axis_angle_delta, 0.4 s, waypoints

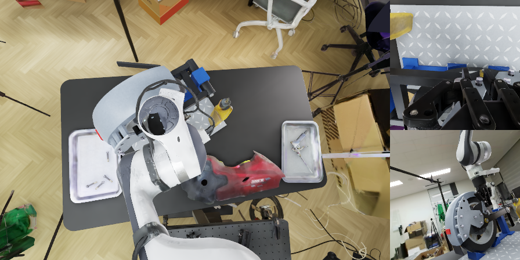R 581 122 257, 12 -8 -99, -43 89 -13, 26. Camera 461 135 904, 15 -15 -98, -13 -98 13

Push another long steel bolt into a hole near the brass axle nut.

position: -9.8 9.9 -3.6; rotation: 0.05 0.04 -1.00 27.6; gripper: 2.6
